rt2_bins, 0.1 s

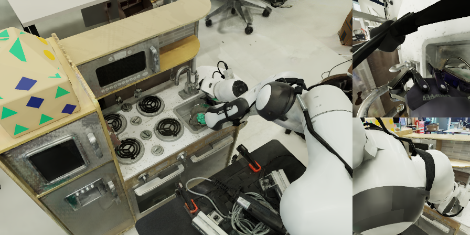R 771 -230 24, 71 -2 -70, -70 1 -71, 39. Camera 13 347 1006, 54 -31 -78, -50 -87 0

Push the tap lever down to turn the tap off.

0 128 128 128 128 128 128 136
